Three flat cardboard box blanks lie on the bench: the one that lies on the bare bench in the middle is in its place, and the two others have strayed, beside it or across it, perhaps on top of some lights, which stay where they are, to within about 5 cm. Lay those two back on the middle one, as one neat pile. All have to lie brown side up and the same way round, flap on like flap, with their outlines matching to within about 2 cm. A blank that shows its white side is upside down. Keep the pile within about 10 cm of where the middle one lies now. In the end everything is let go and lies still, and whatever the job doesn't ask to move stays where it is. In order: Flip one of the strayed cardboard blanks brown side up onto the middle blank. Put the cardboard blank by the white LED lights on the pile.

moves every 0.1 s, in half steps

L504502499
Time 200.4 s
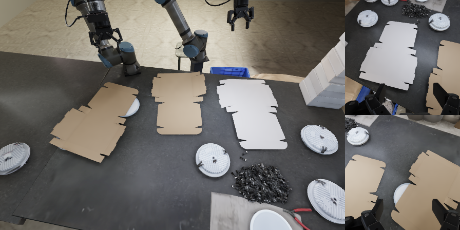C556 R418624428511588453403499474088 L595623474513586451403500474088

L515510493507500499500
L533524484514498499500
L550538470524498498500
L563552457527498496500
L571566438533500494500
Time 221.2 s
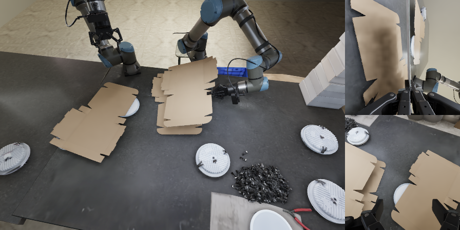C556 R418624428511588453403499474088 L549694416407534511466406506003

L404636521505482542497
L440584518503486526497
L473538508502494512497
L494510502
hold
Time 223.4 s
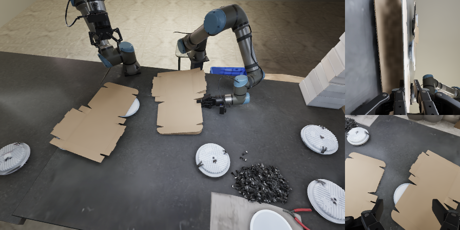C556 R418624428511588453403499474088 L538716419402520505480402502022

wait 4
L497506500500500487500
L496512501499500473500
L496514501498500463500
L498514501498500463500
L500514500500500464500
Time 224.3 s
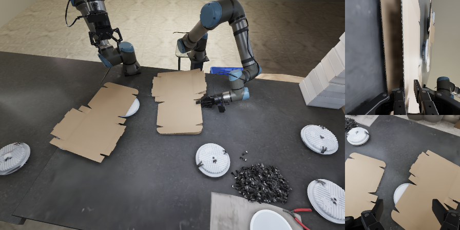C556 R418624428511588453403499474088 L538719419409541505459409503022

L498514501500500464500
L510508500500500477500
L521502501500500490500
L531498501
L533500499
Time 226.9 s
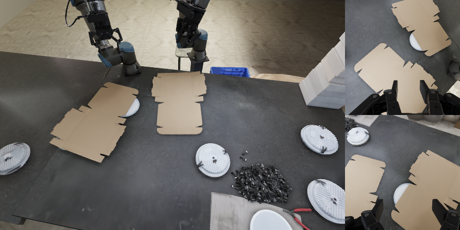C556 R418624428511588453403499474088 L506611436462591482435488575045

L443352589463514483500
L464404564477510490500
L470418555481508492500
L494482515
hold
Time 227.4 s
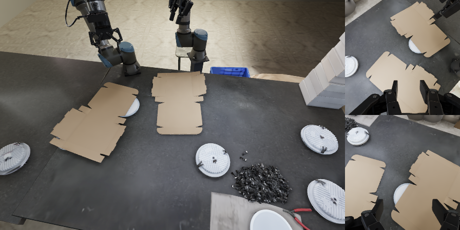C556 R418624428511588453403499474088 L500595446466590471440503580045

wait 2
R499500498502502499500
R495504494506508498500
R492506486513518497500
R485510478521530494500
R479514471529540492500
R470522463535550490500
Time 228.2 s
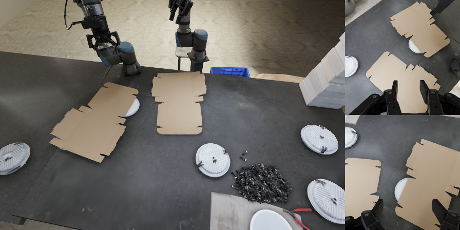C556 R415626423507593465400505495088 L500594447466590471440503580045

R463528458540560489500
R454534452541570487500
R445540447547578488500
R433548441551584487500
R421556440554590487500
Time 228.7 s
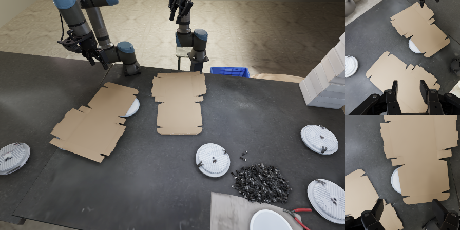C556 R403635412505600498416505554088 L500594447466590471440503580045

R410564442556596486500
R400572442560602488500
R388578446562604488500
R377586452565606492500
R369590461567604490500
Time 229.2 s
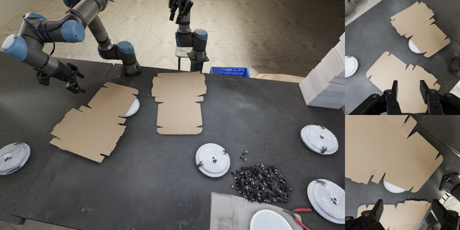C556 R378653400528590534481471594088 L500594447466590471440503580045

R363596469568604492500
R359600480568600489500
R357602491569596491500
R359602500567590487500
R365600511567582487500
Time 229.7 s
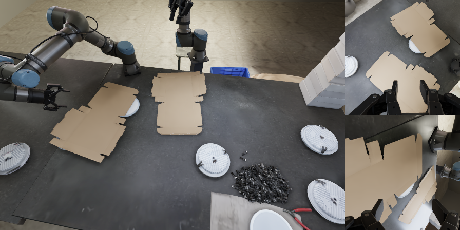C556 R346675397565564540539426555088 L500594447466590471440503580045

R374598519563574486500
R385592526558566487500
R399584527551558487500
R413572529544548488500
R430560525537538488500
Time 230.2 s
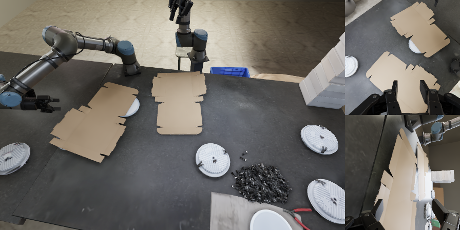C556 R322695402587541526543410498088 L500594447466590471440503580045

R449544520527528492500
R470528511516516495500
R487512506506506498500
R496504501
hold
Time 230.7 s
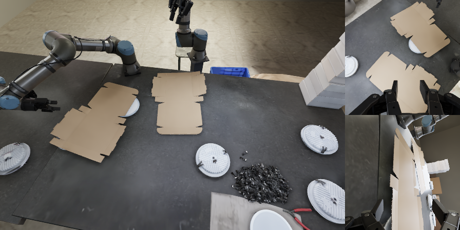C556 R316699404591536521540409485088 L500594447466590471440503580045

hold
hold
R503512500500500500460
R506522498502500499460
R510530497502502499460
R513530494502502499474
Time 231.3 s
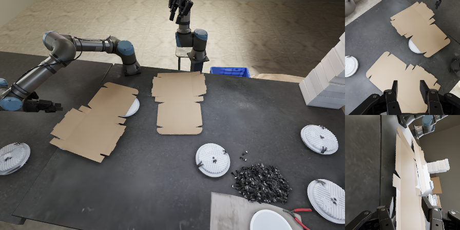C556 R317703404591536520539409484052 L500594447466590471440503580045

R513530494500500500488
R512526496500500500495
R512528496500500500495
R515530496
R519524492500500500493
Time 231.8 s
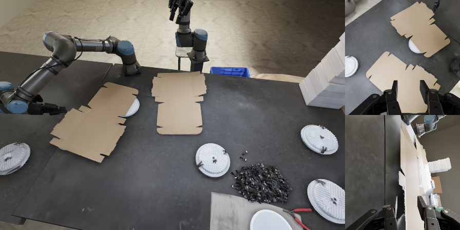C556 R320710403591536520539409484041 L500594447466590471440503580045

R524520491
R527514489500500500492
R527510489
R527512489500500500493
R528512490
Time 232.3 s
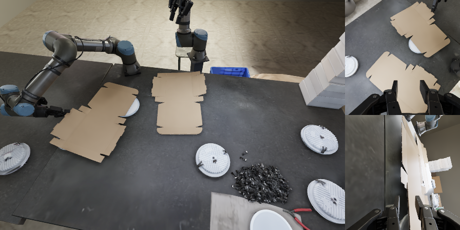C556 R325714401591536520539409484031 L500594447466590471440503580045

R519506492500500500468
R510500497500498500471
R502498499500498500471
R502498499500500500487
hold
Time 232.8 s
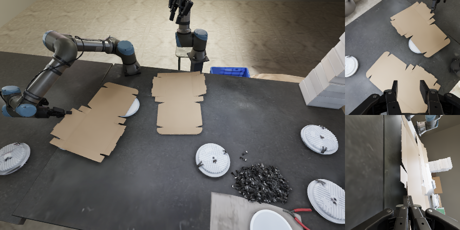C556 R327714401591535520539409484003 L500594447466590471440503580045

hold
hold
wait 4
R502474499498496501498
R503450498
R513432494497484502498
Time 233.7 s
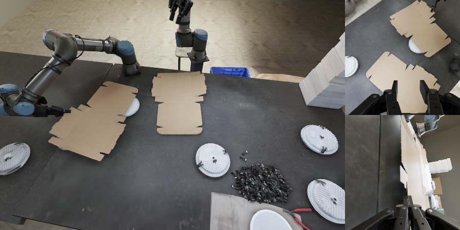C556 R327709401591536522540409485003 L500594447466590471440503580045

R522434492497476505498
R531440488495464509498
R536444487495462509498
R539448484493458511498
R539450484493458511498
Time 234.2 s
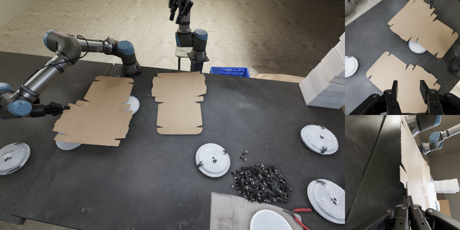C556 R335695398578543545548412501003 L500594447466590471440503580045

R537450486493458511498
R537450486495458509498
R539448484493456511498
R539450484493456511498
R539448484493456511498
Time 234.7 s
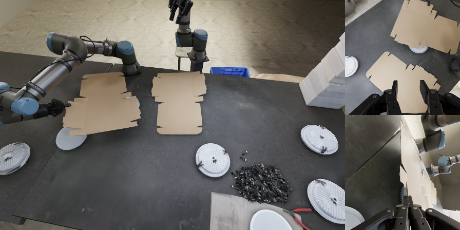C556 R344684394555552566551417523003 L500594447466590471440503580045

R537450486495458509498
R538450487492458509498
R540452489493458508498
R543454496492456506498
R545458505494456505498
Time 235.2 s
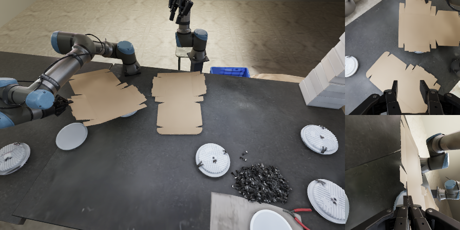C556 R353673392527558577544422544003 L500594447466590471440503580045

R547460514494456502498
R548462515494456502498
R551464516494456499498
R549464517493456501498
R549464517494456499498
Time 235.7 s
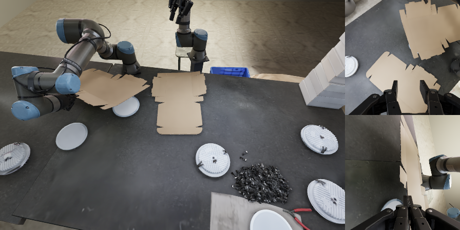C556 R364664396499562578527425560003 L500594447466590471440503580045

R549464517493454501498
R550464514493456501498
R548466515494456502498
R544468513496462501498
R540472512496464501498
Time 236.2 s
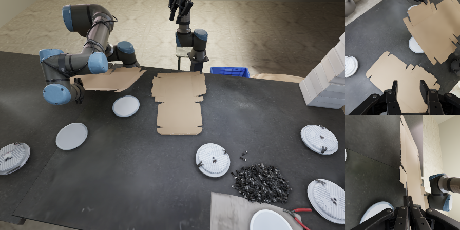C556 R375656399473566570505428569003 L500594447466590471440503580045

R522484505497480500498
R510494502500492500498
hold
hold
hold
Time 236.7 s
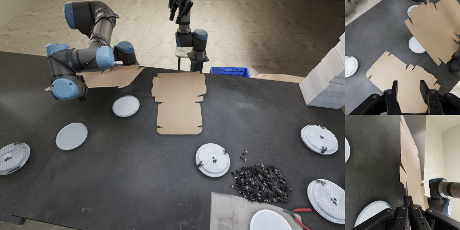C556 R377655400468566568501428570003 L500594447466590471440503580045

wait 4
R507502497500496500498
R529506485501490502498
R563514470502480503498
R603522456504470505498
R638528448505460503498
R672536447507452505498
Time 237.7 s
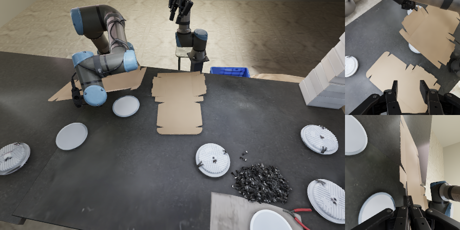C556 R398659391453563562488426567003 L500594447466590471440503580045

R703542453508446507498
R731548466507440509498
R754552484507436512498
R772556507507432512498
R784560534506428513498
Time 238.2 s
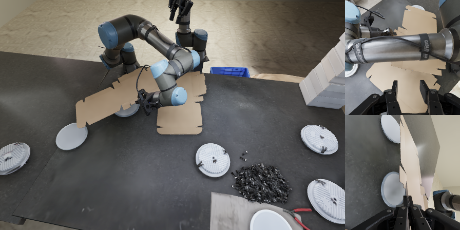C556 R453671387424555534465421550003 L500594447466590471440503580045

R787562565506428513498
R783564594506428513498
R771564618506430513498
R753564640503432513498
R729562655500436513498
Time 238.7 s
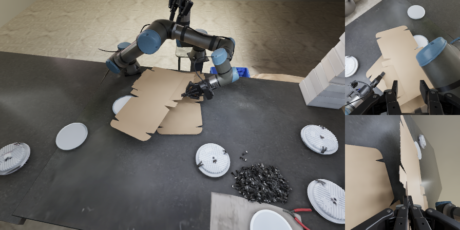C556 R515685412412546489453415524003 L500594447466590471440503580045

R701558665500440513498
R670554661500446510498
R638546651500454510497
R607538627498462507498
R577528600499472506498
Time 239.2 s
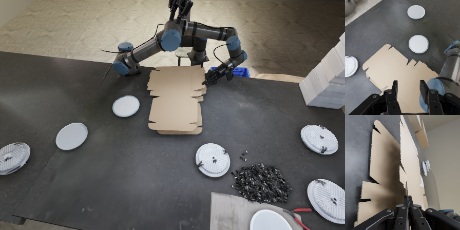C556 R550696445419539456454412506003 L500594447466590471440503580045

R544518562500482503498
R520508528501492502497
R503502507
hold
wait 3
R501510502
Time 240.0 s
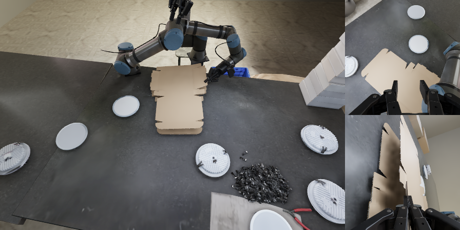C556 R553698451421539452454411503003 L500594447466590471440503580045

R501518502
R501526502
R500530500
R500532500
R500532500
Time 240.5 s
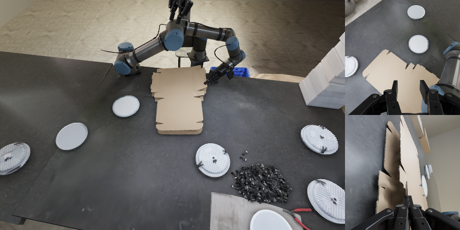C556 R554703451422539452454411503003 L500594447466590471440503580045

R501530502
R501530502500500503498
R501530502
R500532500
R501530502
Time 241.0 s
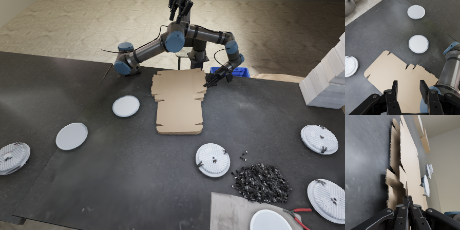C556 R554710451421538452455411503003 L500594447466590471440503580045

R500530500
R500520500
R500510500
R500500500501498502514
R500496500501498502512
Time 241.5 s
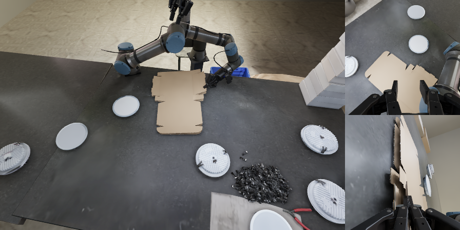C556 R554713451421538451455411503008 L500594447466590471440503580045

R507492499498496501513
R516488500496494501500
R523486500494492499500
R523490500496492501500
R523490500494492499500
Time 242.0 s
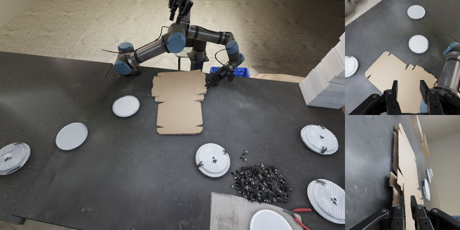C556 R558710450424536446455411503015 L500594447466590471440503580045

R523492500494492499500
R523490500494492499500
R523490500496492501500
R520464499496488501515
R517438499493486501515
